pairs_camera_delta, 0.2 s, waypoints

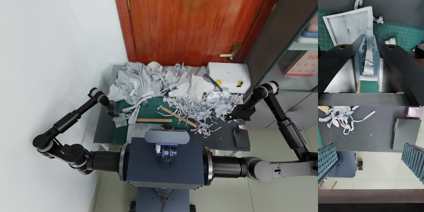R 477 107 1166, 0 48 88, 100 2 -1, 84. L -322 63 1415, 2 28 96, -10 -95 28, 8. Camera 1360, -1 -49 -87

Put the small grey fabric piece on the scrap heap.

R: position x=+0 y=+0 z=+0 | L: position x=+0 y=+0 z=+0 rotation rx=+0.0 ry=-0.1 rz=-0.1 grip=-3
